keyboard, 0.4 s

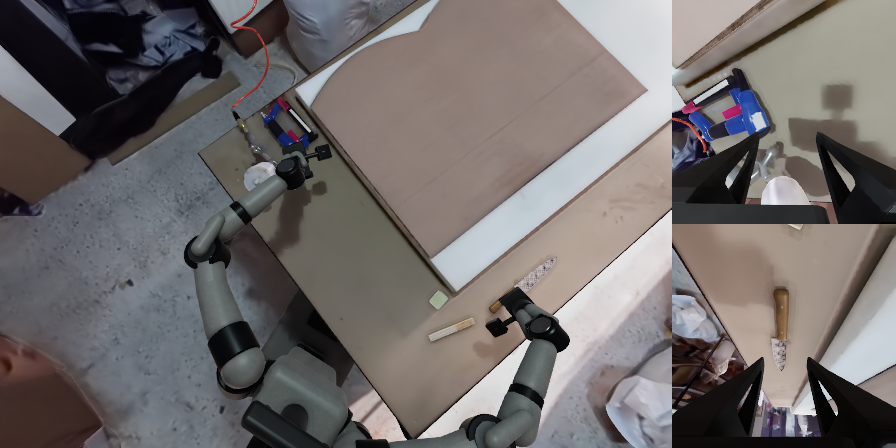R 542 1011 -51, 29 94 17, -62 5 79, 51. L -115 1028 397, 8 96 27, 29 24 -93, 70. Camera 1128, 0 98 18, 100 0 0

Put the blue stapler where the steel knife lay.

L> a51 f4 w50 i2 q17 l2
